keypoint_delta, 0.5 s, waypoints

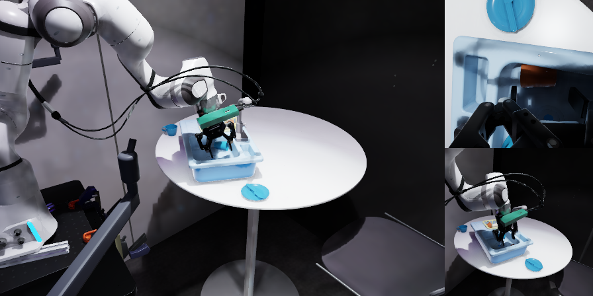R -1 571 1017, 27 96 -6, -92 24 -31, 70. Camera 673, 0 48 88, 100 0 0

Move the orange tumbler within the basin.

R509541497499499500508499501
